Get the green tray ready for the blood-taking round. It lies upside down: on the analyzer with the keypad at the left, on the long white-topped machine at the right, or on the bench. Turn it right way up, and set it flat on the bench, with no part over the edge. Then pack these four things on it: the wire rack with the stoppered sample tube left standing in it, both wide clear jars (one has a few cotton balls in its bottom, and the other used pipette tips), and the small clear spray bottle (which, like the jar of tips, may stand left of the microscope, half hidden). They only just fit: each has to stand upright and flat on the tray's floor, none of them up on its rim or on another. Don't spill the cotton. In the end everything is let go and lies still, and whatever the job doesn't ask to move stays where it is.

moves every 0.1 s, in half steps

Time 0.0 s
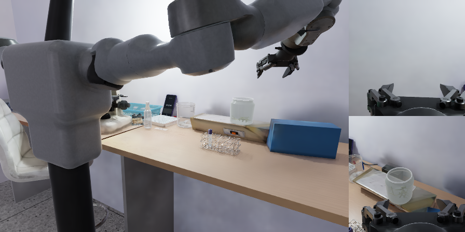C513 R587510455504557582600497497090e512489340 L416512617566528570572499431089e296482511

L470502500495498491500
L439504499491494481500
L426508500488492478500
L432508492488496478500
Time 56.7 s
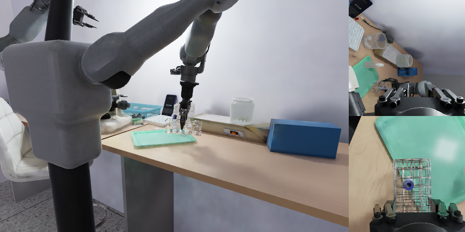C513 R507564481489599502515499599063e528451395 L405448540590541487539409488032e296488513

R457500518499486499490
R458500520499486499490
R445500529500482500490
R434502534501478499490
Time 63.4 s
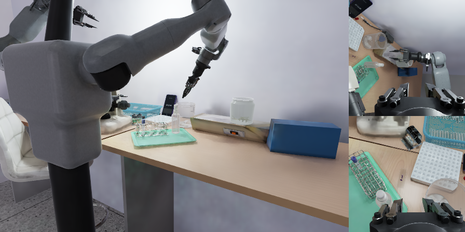C513 R512538534455587521531493595040e529459429 L405448540590541487539409488032e296488513

R528500515501508507500e498504513
R531502515501510507500e497502514
R525504512500508503500
R519504509500506503500
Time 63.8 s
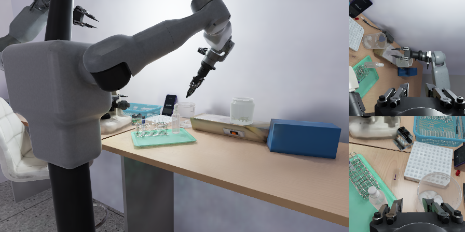C513 R517538537452584525537494592040e529460431 L405448540590541487539409488032e296488513

R514502509
R512502508500504503500
R511500509501504504500
R512502508
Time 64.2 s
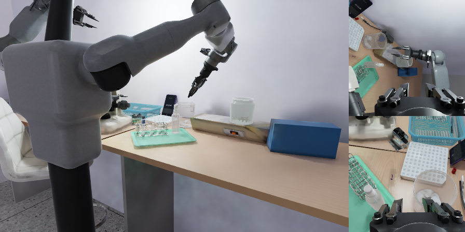C513 R520538538451583526540495591040e529461432 L405448540590541487539409488032e296488513

R512502508500504503500
R505500506e495494507
Re494492505
hold
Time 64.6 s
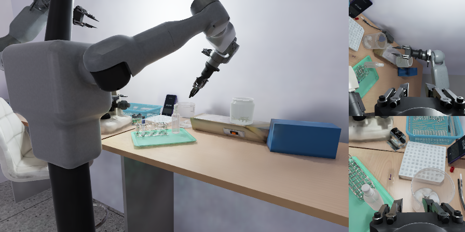C513 R521539539451583527542495591040e529461433 L405448540590541487539409488032e296488513

hold
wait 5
R481522509
R464542520501498499500
R456548514
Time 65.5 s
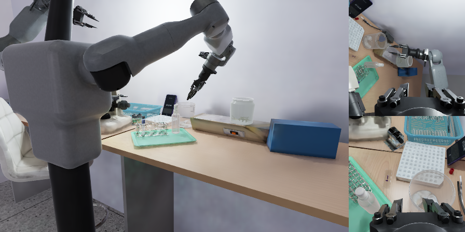C513 R517543542451583528541494591040e528462435 L405448540590541487539409488032e296488513

R463542513
R471538510
R474536508
R481524504
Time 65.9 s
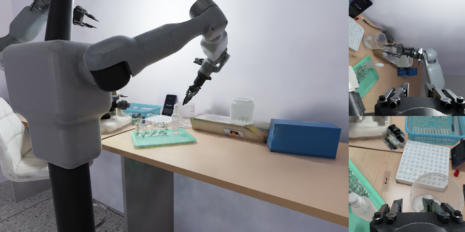C513 R512550545451583528541494591040e528463437 L405448540590541487539409488032e296488513

R484518504
R487518504
R486520502
R489516502
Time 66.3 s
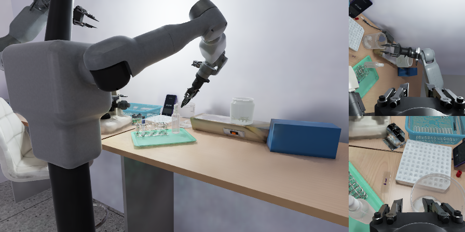C513 R510553546451583528541494591040e528464438 L405448540590541487539409488032e296488513

R489514502
R489514502
R490516501
R492512500
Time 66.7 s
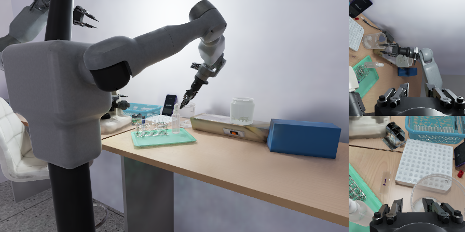C513 R509555546451583528541494591040e528465439 L405448540590541487539409488032e296488513

R494506500499500501461
R496502498499500501461
R499502499500500500473
R499502499500500500493
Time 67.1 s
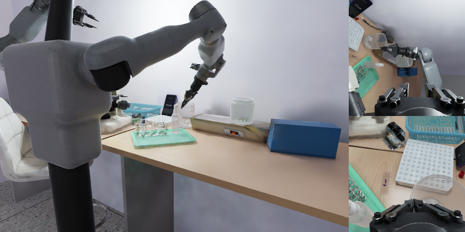C513 R508556546451583527541494591005e528465440 L405448540590541487539409488032e296488513

hold
hold
hold
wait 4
R499478499
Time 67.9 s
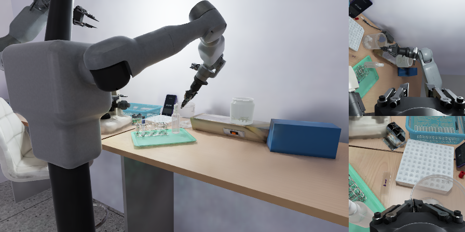C513 R508555546451583527541495591005e528464439 L405448540590541487539409488032e296488513

R499456499
R481420504501496501496
R460400504503490500496
R446390501504486499496
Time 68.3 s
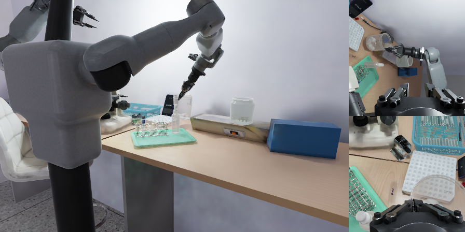C513 R503541544449583524537496593005e526459438 L405448540590541487539409488032e296488513

R441390492504486499496
R440396476503486500496
R439400464503486500496
R444414445504486499496
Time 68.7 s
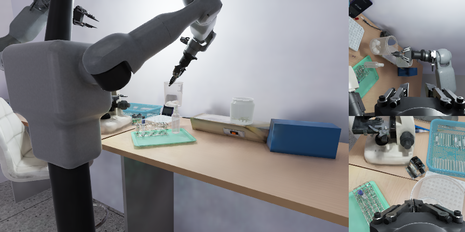C513 R491523538447583519527496596005e523451433 L405448540590541487539409488032e296488513

R447422431504486499496
R460442431503488500496
R468460437503490500496
R474472437501492499496
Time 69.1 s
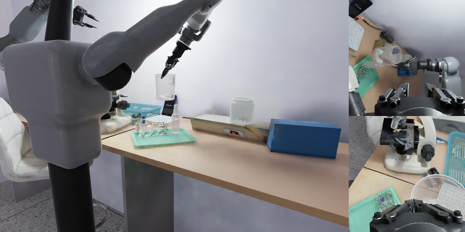C513 R482514524446583515519495598005e523446421 L405448540590541487539409488032e296488513

R483478461
R487486460503496500496
R485494443501494501496
R481492430501492501496
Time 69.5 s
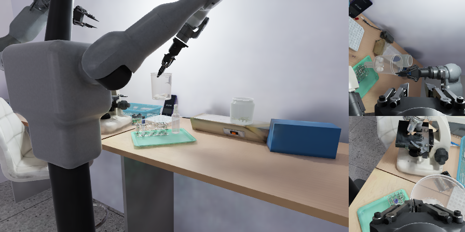C513 R479512513445583512515495599005e524446413 L405448540590541487539409488032e296488513

R489492456
R490500457503494500496
R488510443501494499496e500500450
R486512432501492501496e501504442
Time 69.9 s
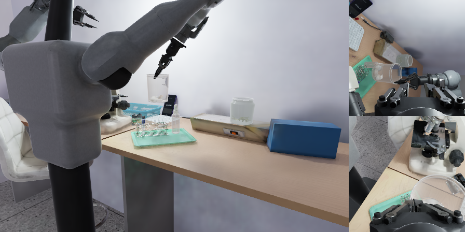C513 R476514501445583509510495599005e525447404 L405448540590541487539409488032e296488513

R492504456
R495512459503494500496
R492524447501492499496
R488528437501492501496
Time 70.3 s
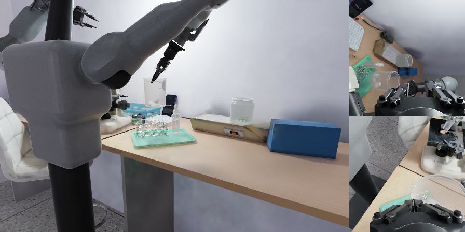C513 R474518491444583507505495600005e527450395 L405448540590541487539409488032e296488513

R493516460
R493524466501494501496e497506470
R493538457501492499496e498508469
R493548449500492500496
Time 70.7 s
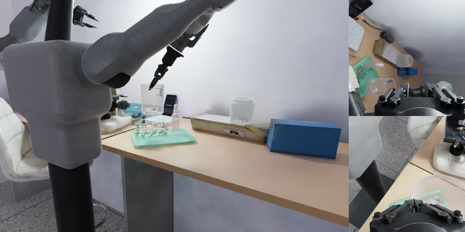C513 R473525482444583504500495600005e527453389 L405448540590541487539409488032e296488513

R496528469
R494534479501496501496
R495552480503494500496e502508490
R494560473501492501496e502506493
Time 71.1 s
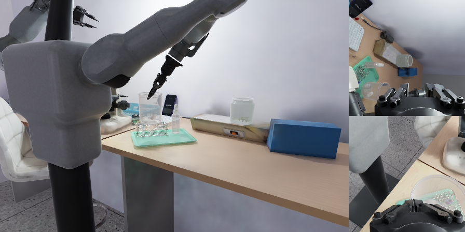C513 R471535476444583502495494600005e529457386 L405448540590541487539409488032e296488513

R498540480
R497532494
R498534504
R499534501e499490517
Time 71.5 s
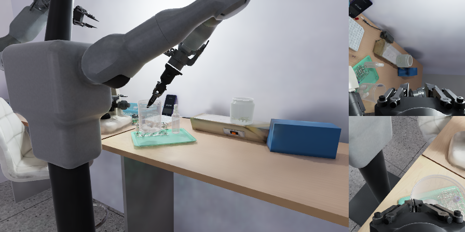C513 R471542475444583502494494600005e530458386 L405448540590541487539409488032e296488513

R499528501499498501496e495486515
R500522500
R501518501
R501514501
